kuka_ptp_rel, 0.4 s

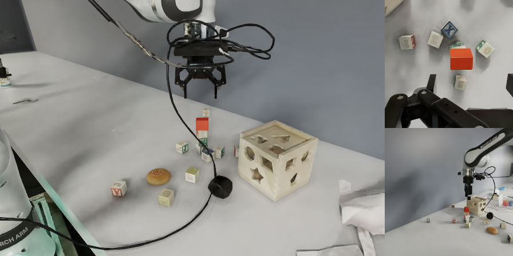R joints 8 -1 -7 -117 -1 118 -47, 550 8 197, 0 0 -100, -75 66 0, 87. Camera 98 -565 467, 52 72 -46, 80 -60 -3

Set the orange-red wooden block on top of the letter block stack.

PTP_REL {A1 -0.06, A2 -0.03, A3 0.08, A4 -0.10, A5 0.01, A6 0.07, A7 0.05}
GRIP(86.9)
